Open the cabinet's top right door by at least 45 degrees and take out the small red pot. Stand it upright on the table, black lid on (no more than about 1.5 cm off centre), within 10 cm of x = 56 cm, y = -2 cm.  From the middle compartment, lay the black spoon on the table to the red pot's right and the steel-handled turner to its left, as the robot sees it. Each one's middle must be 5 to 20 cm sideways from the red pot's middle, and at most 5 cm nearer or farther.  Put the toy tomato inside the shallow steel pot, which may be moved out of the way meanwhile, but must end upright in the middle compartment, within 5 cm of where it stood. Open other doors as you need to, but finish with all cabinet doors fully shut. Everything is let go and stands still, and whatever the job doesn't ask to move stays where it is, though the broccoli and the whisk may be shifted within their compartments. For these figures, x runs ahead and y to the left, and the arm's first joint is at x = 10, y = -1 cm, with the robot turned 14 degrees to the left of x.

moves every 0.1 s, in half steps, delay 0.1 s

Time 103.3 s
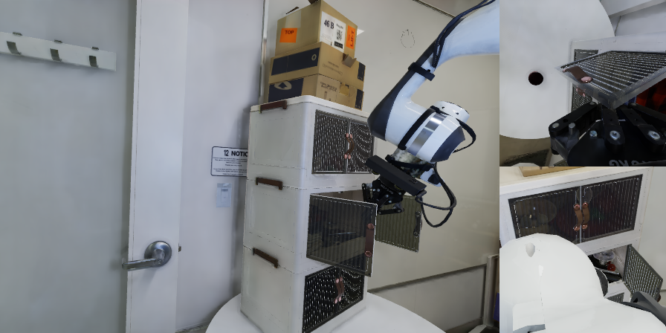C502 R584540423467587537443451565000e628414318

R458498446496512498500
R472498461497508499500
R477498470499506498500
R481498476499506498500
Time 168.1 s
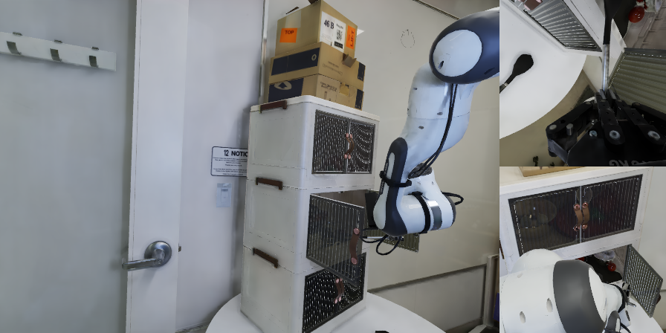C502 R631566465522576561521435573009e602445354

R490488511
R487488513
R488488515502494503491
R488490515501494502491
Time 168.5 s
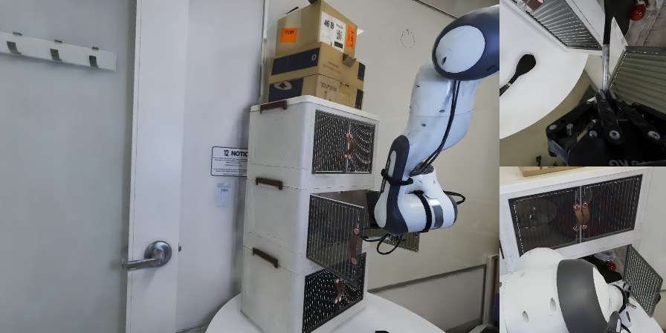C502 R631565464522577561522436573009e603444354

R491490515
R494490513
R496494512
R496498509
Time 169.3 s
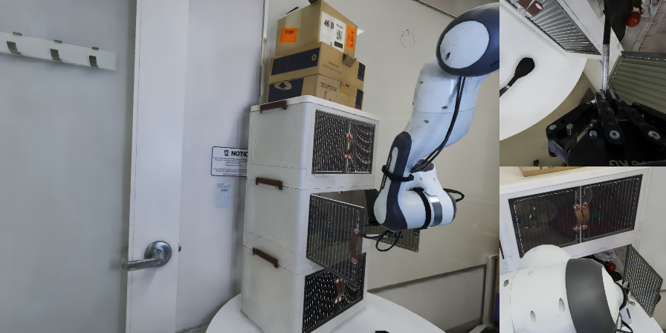C502 R630564466519576561521436574009e605443354

R501504502
R501504502
R501504502
R501504502
R501504502
R501504502
hold
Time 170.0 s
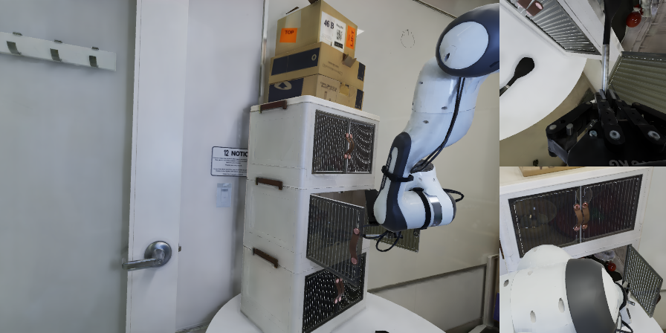C502 R630564466520576561521436574009e605443354

hold
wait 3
R507504470500510507491
R513510441497520514491
R520516413494528520491
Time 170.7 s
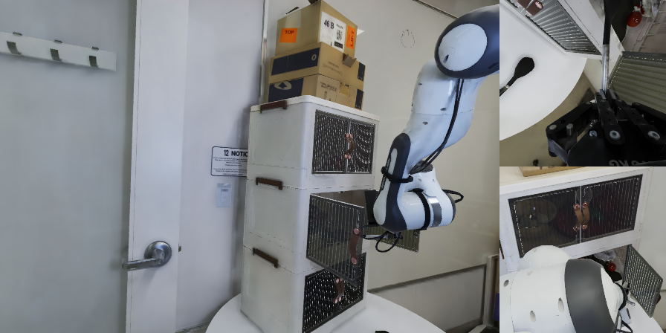C502 R630565465520577561522436573009e604443355

R516518392492530521491
R510514382491530524491
R505508382491530524491
R496516385492524521491
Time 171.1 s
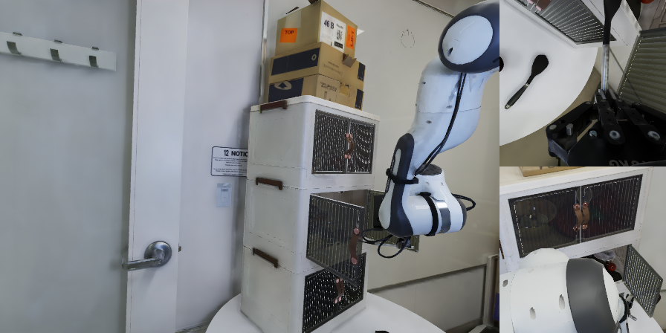C502 R634570454522581555537441572009e605441353

R489524390492518517491
R485532392492514514491
R482542401494510509491
R477546409493506504491
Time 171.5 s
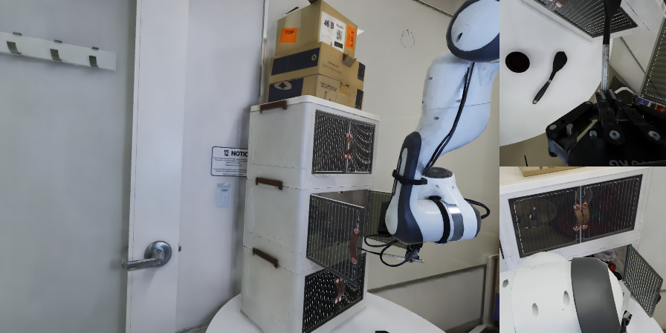C502 R632576440521585549546448572009e606439352

R475552417492504502491
R481542434
R481548442497502499491
R479556443496502498491
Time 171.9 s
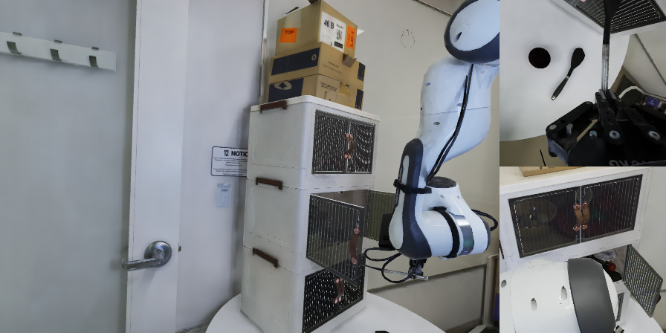C502 R628584430520588544547452574009e604441352

R474566438496502498491
R480554449
R478556453498502497491
R475560455498502497491
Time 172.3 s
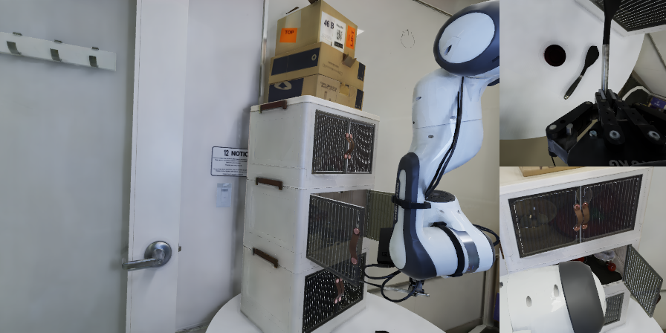C502 R624594422520589540546455577009e600446354

R467568457498502497491
R471556468e443554495
R469562472500504496491e436562492
R467566473500504496491
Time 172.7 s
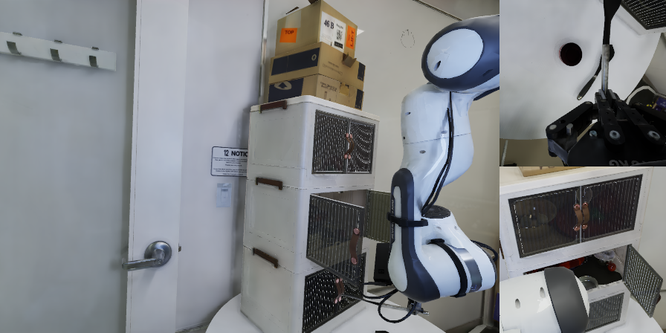C502 R619603416521591537545458579009e594453355

R466574471500504496491
R474562476500504496491
R471568476500508496491
R467570476498514497491
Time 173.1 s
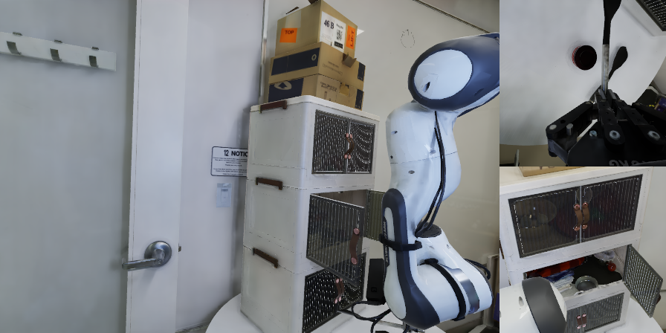C502 R614613411522591536544458579009e586462354

R458578474499516498491
R465560481501514497491
R463562482503516498491e436570453
R463566482503522498491
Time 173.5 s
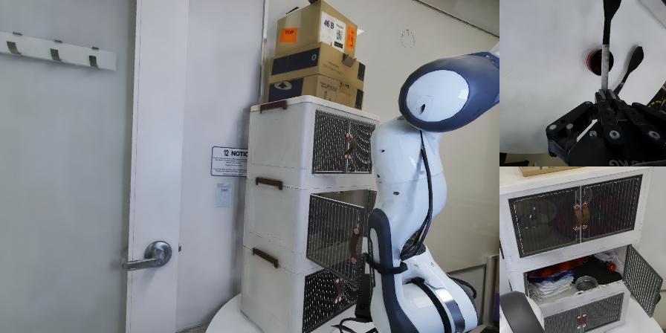C502 R608623407525591532548459578009e578471350

R464568487505526497491
R474552495505520497491
R485550502507518496492
R497548507508516498491
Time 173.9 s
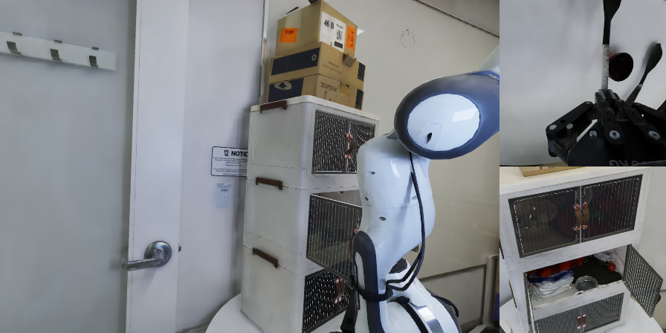C502 R602632404528591529555460573009e570480342

R506546510508518498491
R509538511508516498491
R509532511505512497491
R506526510505508497491
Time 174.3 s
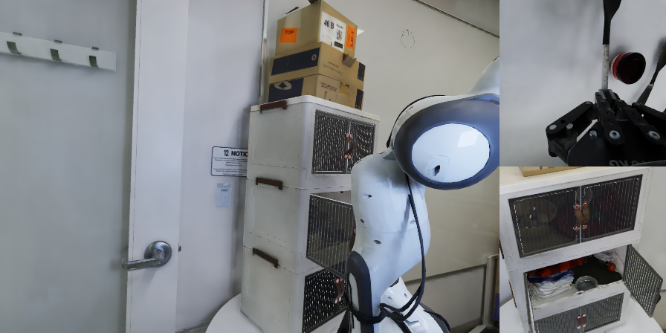C502 R601639403530591528560459569009e567488338

R506522510505508497491
R508516509506506499491
R508514509506506499491
R509514506506504499491
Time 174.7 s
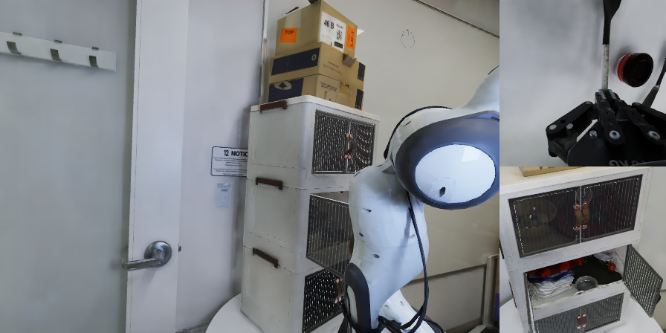C502 R601643404531591528561458568009e566493336

R509514506504504500491
R509508506504504500492
R506504506504504500491e494514487
R506500506504504500491e494510487
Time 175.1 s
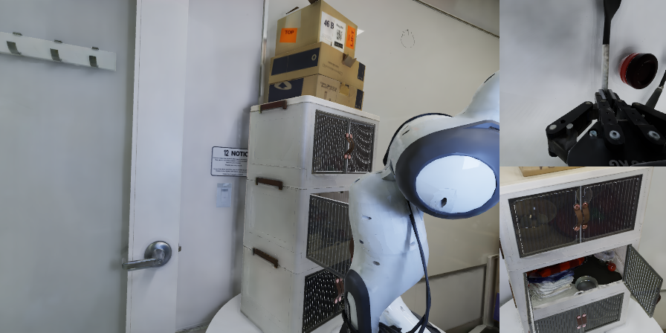C502 R601645404532590528561458567009e566496336

R505498504
R505498501
R507496500
R505496501
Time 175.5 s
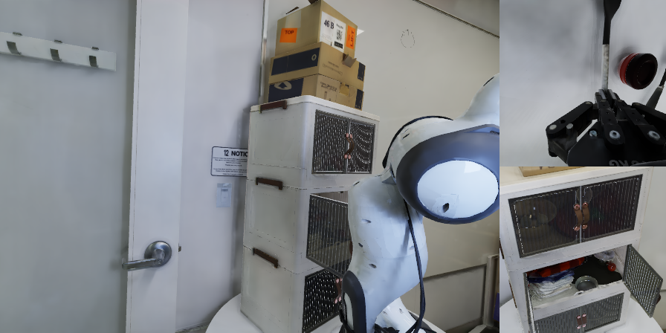C502 R601646404532590529562457566009e566497336

R504496502
R504496502
R502496503
hold
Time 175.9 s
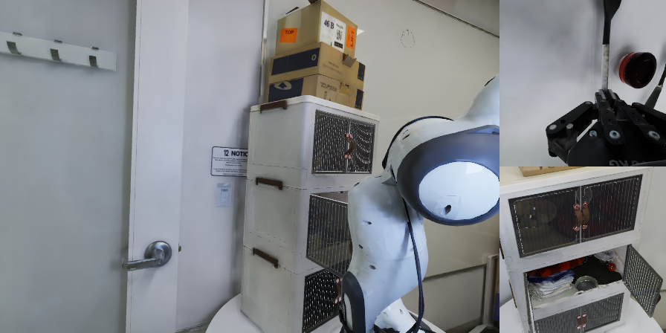C502 R601646404532590530562456566008e565497335

hold
hold
hold
hold
R501500497500500500531
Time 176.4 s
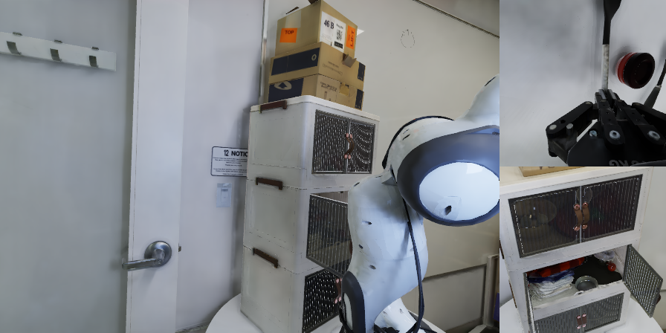C502 R602645405532590530562456566008e565497335

R501500497500500500531
R501500497500500500530
R501500497500500500521
R501500497500500500512
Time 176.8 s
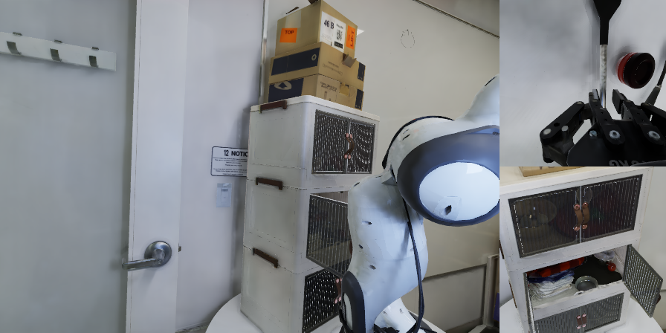C502 R602645405532590530562456566033e565497335

hold
hold
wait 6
R497476495498496501500
R494454490498492504500
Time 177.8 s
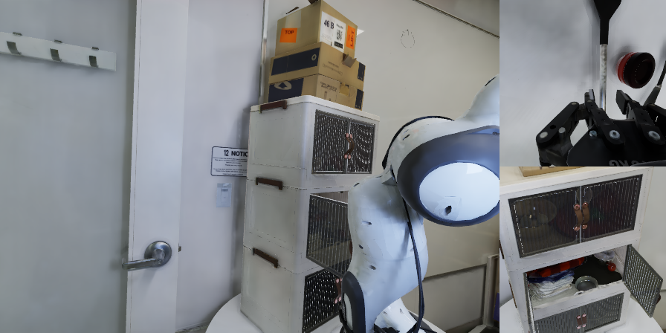C502 R602645405532590530561456566040e565496335

R489430486497490507500
R484416482494490509500
R485428488494492509500
R487446494493496507500
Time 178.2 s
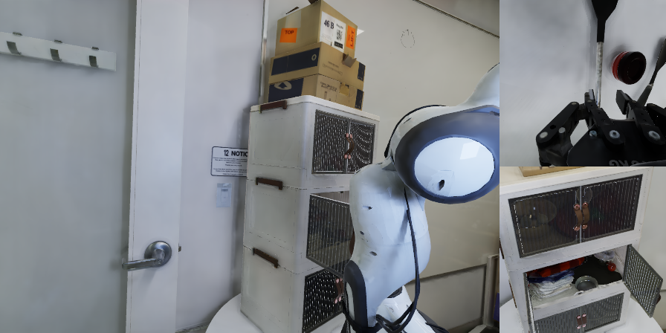C502 R601639403531590532558456568040e566491337

R490466495494498506500
R492482495495498503500
R493490493
R494494494
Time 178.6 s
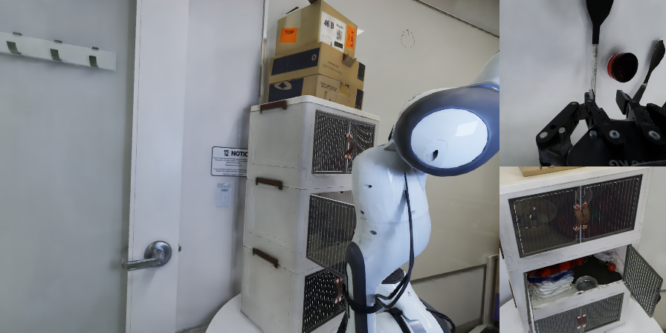C502 R601634403529591531558458569040e568484339

R496494498
R496494500
R497494502
R498496501
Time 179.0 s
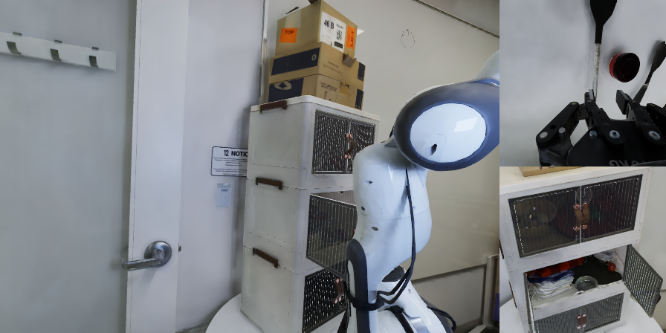C502 R600634402528591530558459571040e568483340

hold
hold
R501504497
hold
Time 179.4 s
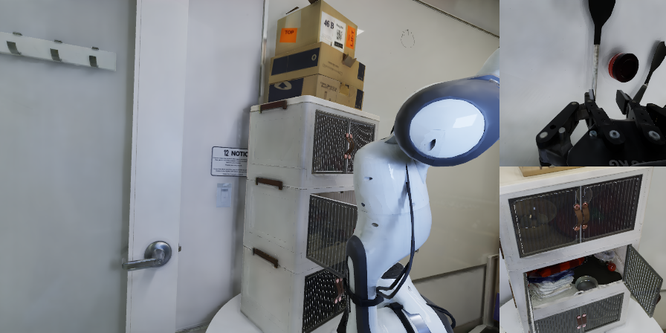C502 R600633402528591529558460570040e569482341

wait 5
R515486512501496502500
R526468524501492502500
R539450533502488503500
R545436538500486504500
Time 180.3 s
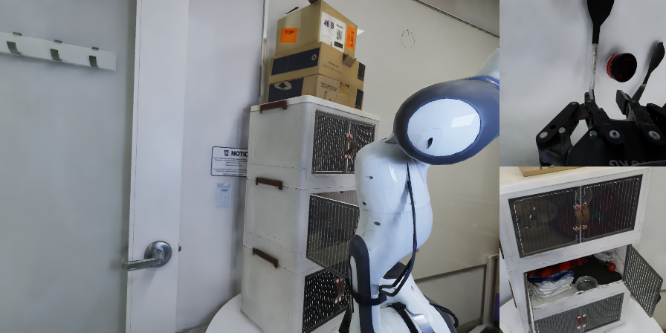C502 R602632404527591531557459572040e572480344

R555410548500480507505
R563390557498476508505
R567374567500472507500
R566364574501472506500
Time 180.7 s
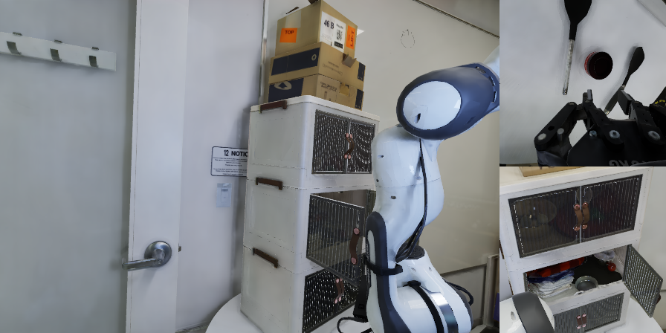C502 R611623412522591534550460577045e584471355

R553362580505470504500
R542364584508468502500
R534368590512468500500
R531372593512468497500
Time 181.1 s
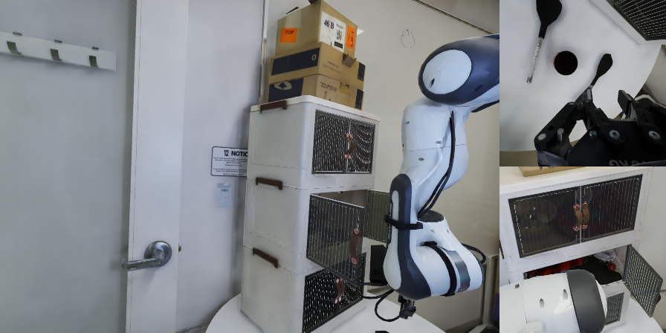C502 R620604427515591539540458582045e602455361

R527382601514468496500
R521388607513468494500
R510410601513472494500
R502428599512476493500
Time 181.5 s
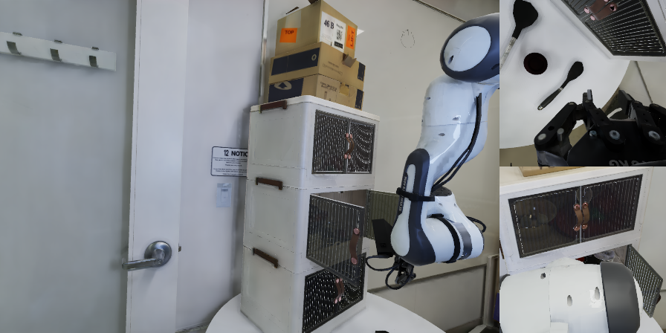C502 R623587442509587548526451583045e612445360

R495444595510478494500
R494464571507484493500
R491468573507484493500
R491468581509482492500
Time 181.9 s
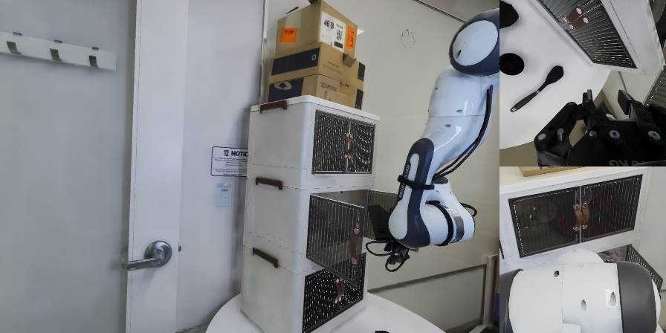C502 R623578454506584554517446582045e616442360

R486466593510480494500
R492474580507484493500
R493478584510486494500
R487482590512484493500
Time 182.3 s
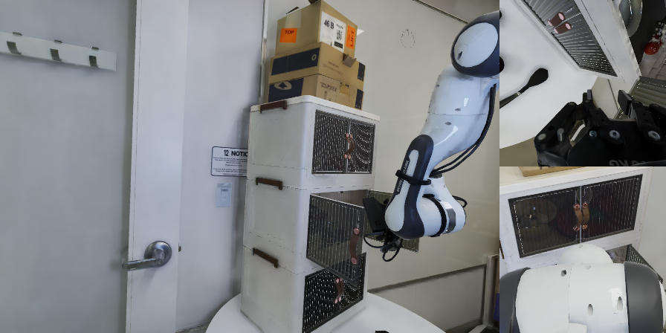C502 R621572464503581559509441580045e618443360

R482484600514482492500
R483494583510484494500
R483500588514484492500
R480502594517482490500
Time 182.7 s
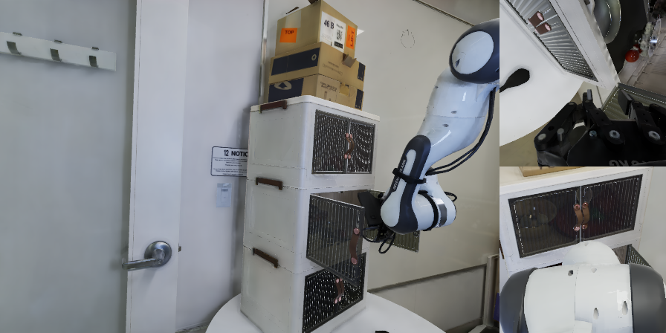C502 R620567475501577564501436577045e619445363

R478502605522482489500
R476504613524482490500
R476510618525484492500
R479514607522486494500
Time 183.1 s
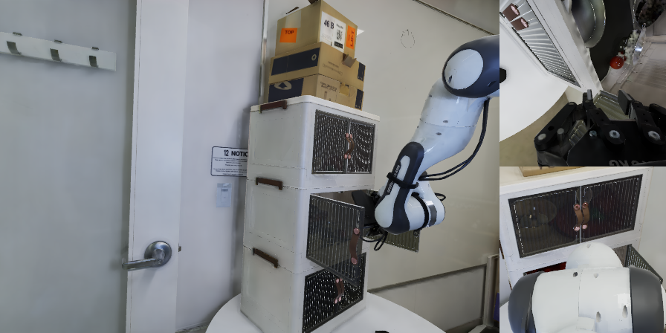C502 R617565487499571570493430571045e619451367

R478522605522492498500
R474528600521496504500
R475528586516498504500
R473530575513504513500
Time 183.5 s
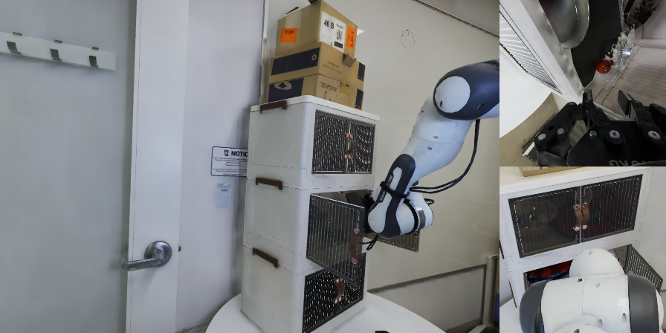C502 R616566499498566575489425565045e619460372

R475528567509508518500
R475526560508510521500
R480522548506510517500
R483522541503510517500
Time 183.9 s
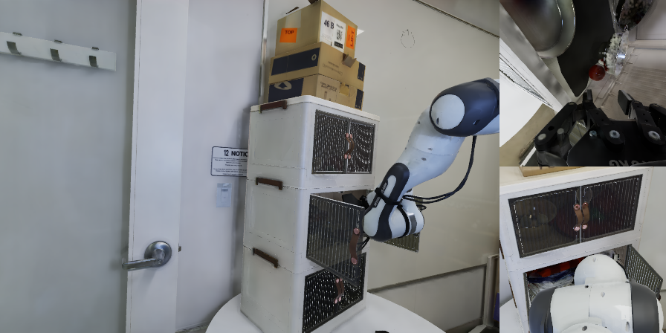C502 R613568506495563578495422562045e621468375

R482524537500510516500
R481524535500510516500
R482522532500510516500
R484524531500508516500
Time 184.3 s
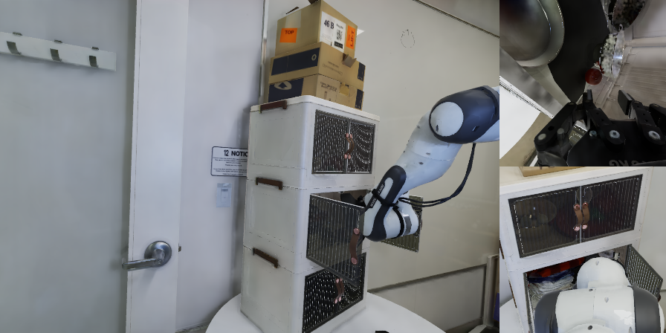C502 R612568510494562578502422562045e622472376

R483524529500508516500
R485524526501508513500
R489522521501506509500
R488520515500506507500
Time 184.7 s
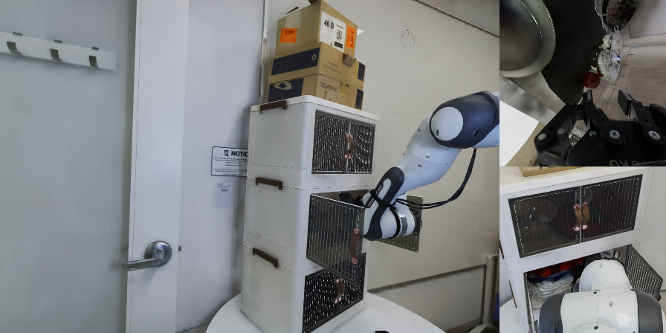C502 R611569513493561579507422562045e623474377

R488518512500504507500
R489518509499504505500
R489518509500504504500
R491516508
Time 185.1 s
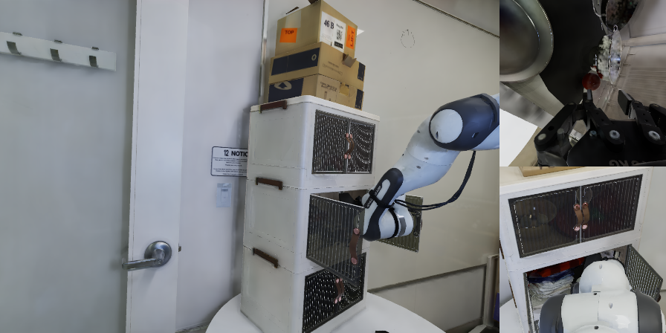C502 R611570514493561579509422562045e623476377

R491512505
R493506504
hold
R500496500
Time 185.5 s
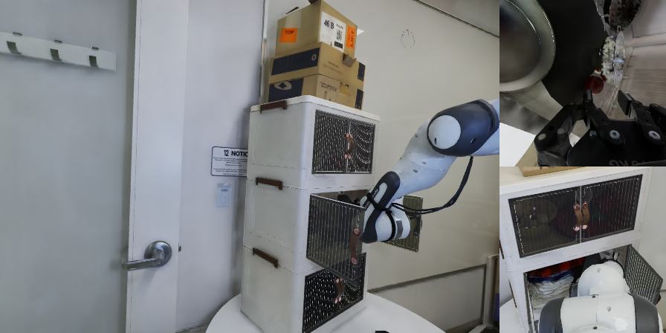C502 R610572514493561579511422562045e622478378

R503496498
R503496498
R503498498
R503498498
R503498498
R502498496
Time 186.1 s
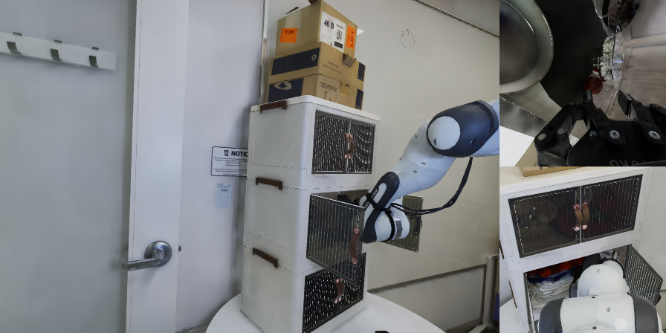C502 R610572515493561579511422561045e622479378

R501498497
R500498496
R500498496
R498506501496506512500
R495514508494514525500
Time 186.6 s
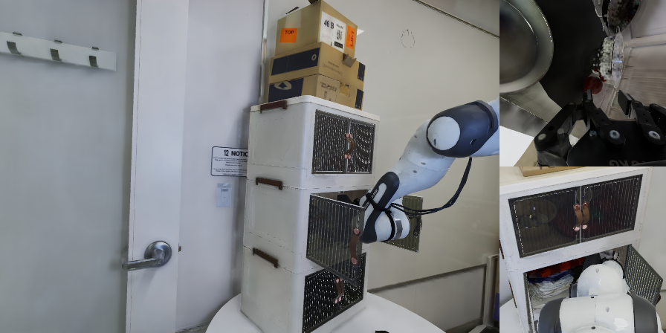C502 R610572515493561579511422561045e622479378

R494522513490520534500
R492524521489522540500
R492524529492520537500
R494524532495518534500
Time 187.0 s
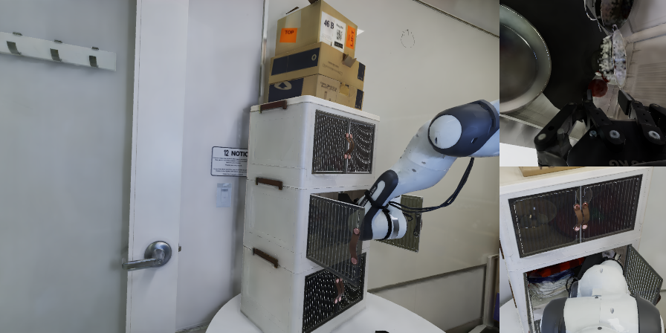C502 R609574515492564576528428563045e624480378

R495526531495516531500
R494526529496514528500
R497518525499510522500
R498514527500508519500
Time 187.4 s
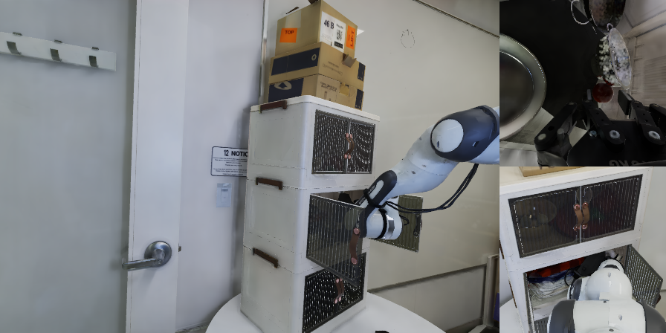C502 R607578517489565575542435563045e626483379

R501514528500506516500
R501512525501506513500
R504512526501506513500
R502514527501506513500
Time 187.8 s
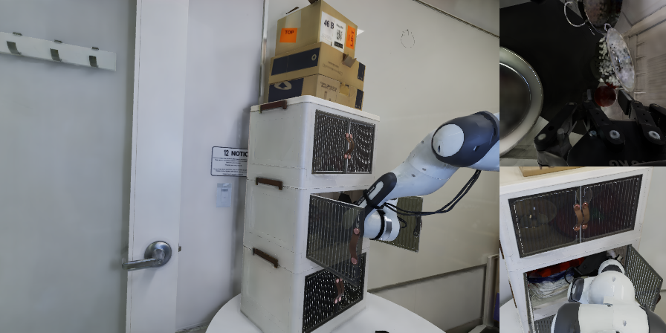C502 R607579519487565575548438562045e627487380

R502510522500504512500
R505506520501502509500
R506504517501502506500
R507502515
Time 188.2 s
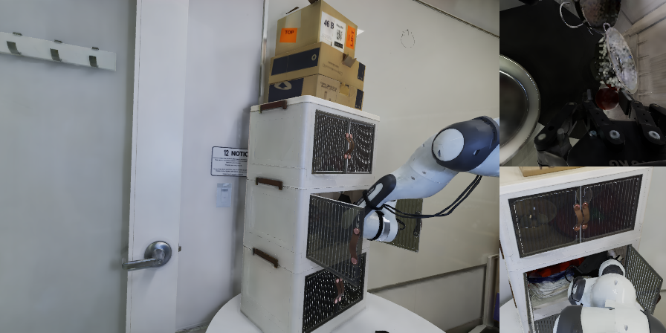C502 R606581520486566574551440562045e628489380

R506502513
R505502511
R506502510
R504502507
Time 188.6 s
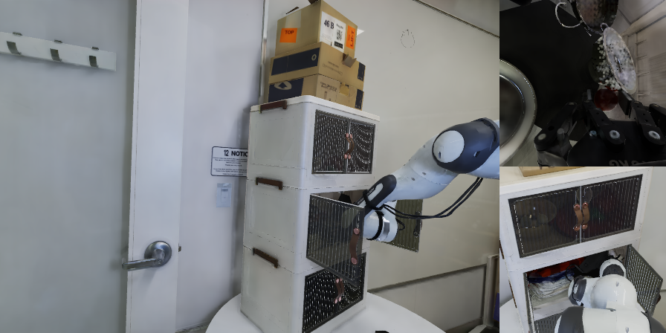C502 R607581521486565575552441562045e628491380

R502502503
hold
hold
hold
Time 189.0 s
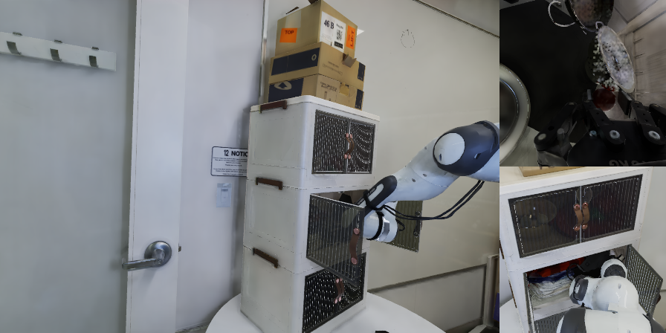C502 R607581522485565575553441561045e629492380

hold
hold
hold
hold
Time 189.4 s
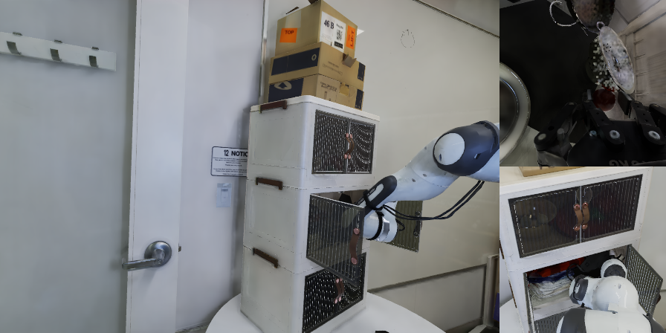C502 R607581522485565575553441561045e629492380

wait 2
R502504499500500500494
R500508500500500500494
R501506502500500500495
R503504501
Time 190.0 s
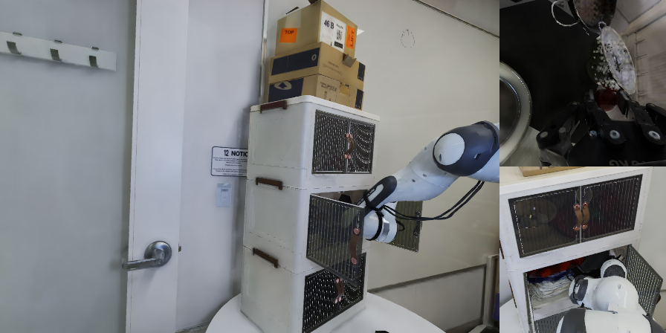C502 R607581522485565575553441561038e629492380

R504504502500500500485
R504504502500500500485
R504504502500500500487
R504502502500500500491
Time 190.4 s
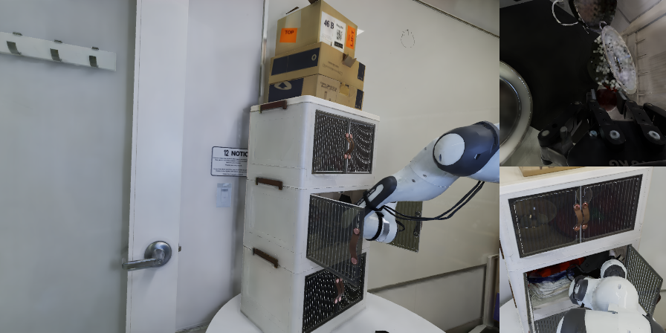C502 R607581522485565575553441561033e629492380

R504502502500500500491
R504502502500500500491
hold
hold
hold
